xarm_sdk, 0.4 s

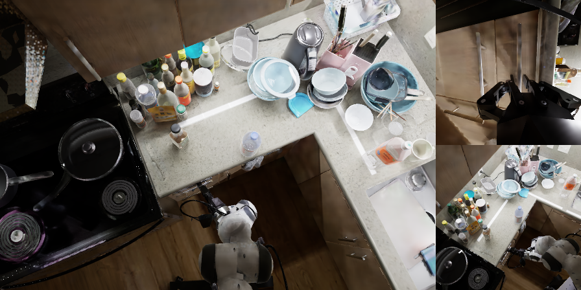R 624 73 -86, 80 53 -29, 29 9 95, 30. Camera 444 6 1464, 23 -2 -97, -7 -100 1
arm.set_servo_cartesian([623.9, 72.7, -85.8, 106.9, -4.5, 122.0])
arm.set_gripper_position(294)

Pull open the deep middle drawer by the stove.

arm.set_servo_cartesian([571.4, 41.9, -94.1, 111.8, -5.8, 122.4])
arm.set_gripper_position(287)
